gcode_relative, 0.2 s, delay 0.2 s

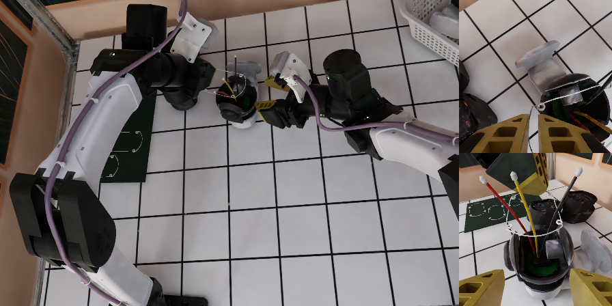R 403 95 146, 30 92 -27, 94 -32 -6, 47. L 448 213 165, 48 -32 -82, -53 -85 2, 4. Camera -10 -20 877, 36 22 -91, 8 -98 -20

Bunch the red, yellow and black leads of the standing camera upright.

T1 G91 G1 X0.0 Y0.0 Z0.0 A-0.1 B0.1 C0.0 S47.9
T2 G91 G1 X0.0 Y-0.7 Z-5.4 A0.0 B0.0 C0.0 S0.0
